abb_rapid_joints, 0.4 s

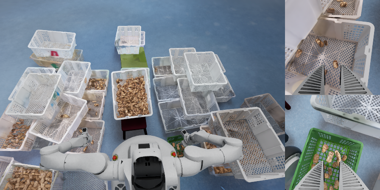R joints 4 -85 -109 -111 77 -31 -12, 291 -376 173, 14 7 -99, 43 -90 0, 41. L joints -52 87 160 -103 -100 7 28, 368 536 236, 35 22 -91, 16 -97 -17, 41. Camera -90 25 1659, 54 -2 -84, -5 -100 0
T_ROB_R: MoveAbsJ [4.0,-85.0,-108.6,-111.0,77.4,-31.2,-12.0], vmax, fine, tool0;
T_ROB_R: g_MoveTo 40.7;
T_ROB_L: MoveAbsJ [-51.7,86.8,159.9,-103.4,-99.9,7.0,27.8], vmax, fine, tool0;
T_ROB_L: g_MoveTo 41.4;

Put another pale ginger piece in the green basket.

T_ROB_R: MoveAbsJ [12.9,-87.0,-103.9,-124.1,85.2,-44.9,-19.8], vmax, fine, tool0;
T_ROB_R: g_MoveTo 42.6;
T_ROB_L: g_MoveTo 42.8;
